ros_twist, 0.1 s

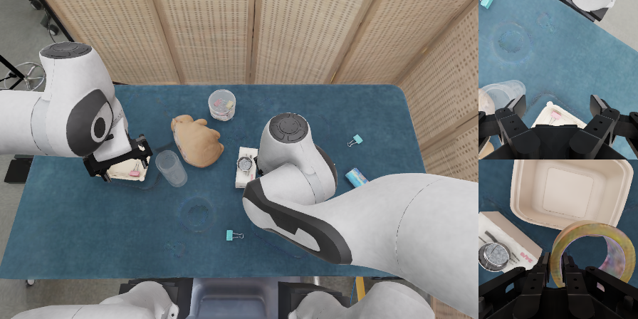R 364 -84 127, 0 0 -100, -77 -64 0, 14. L 337 286 239, -27 5 -96, -51 84 19, 81. Camera 139 -8 856, 37 2 -93, 5 -100 0

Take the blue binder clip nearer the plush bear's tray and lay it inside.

right_twist: {linear: {x: 0.052, y: -0.041, z: 0.013}, angular: {x: 0.01, y: 0.03, z: -0.15}}
right_gripper: {position: 0.000}
left_twist: {linear: {x: -0.056, y: -0.112, z: 0.004}, angular: {x: 0.12, y: -0.13, z: 0.39}}
left_gripper: {position: 0.081}
